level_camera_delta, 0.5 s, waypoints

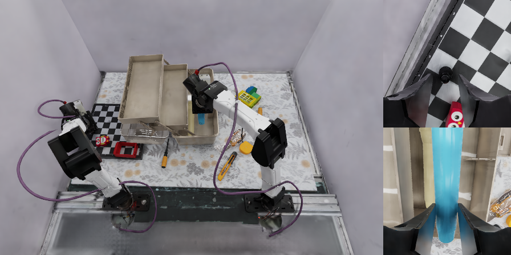R 23 769 551, -5 83 55, 100 3 5, 31. L -523 895 531, -29 79 54, 88 0 48, 39. Camera 947, -2 86 52, 100 2 0

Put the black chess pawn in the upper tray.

R505506502499503497469 L500500500500500500499
